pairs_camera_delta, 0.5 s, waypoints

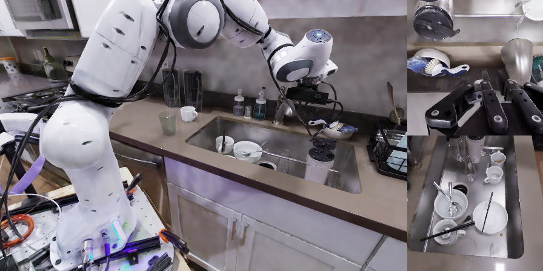R 439 -137 867, 28 47 84, -87 -24 43, 19. Camera 486, -1 -88 -47

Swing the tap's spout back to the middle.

position x=+7 y=+13 z=+14 rotation rx=-1.2 ry=+0.4 rz=+0.1 grip=+1
